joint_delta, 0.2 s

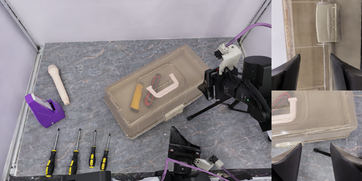R joints 11 70 76 -42 -11 -6, 329 -205 284, 74 35 -58, 40 -91 -3, 50. L joints -87 113 67 18 -71 56, 195 -101 158, 96 -23 -17, -19 -8 -98, 50. Camera 28 37 842, 45 0 -89, -3 -100 -1

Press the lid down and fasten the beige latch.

R492490518532485487501 L497501504481507486499
